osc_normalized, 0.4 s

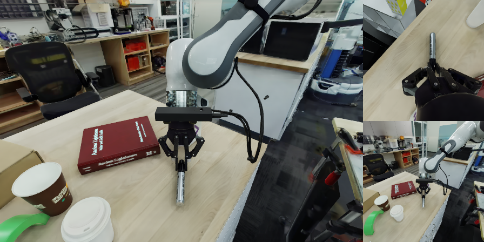R 587 239 22, -21 40 -89, 89 45 0, 22. Camera 420 530 408, 41 -72 -56, -88 -48 -2

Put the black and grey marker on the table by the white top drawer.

[-0.001, 0.004, 0.079, 0.008, -0.001, -0.011, -0.01]
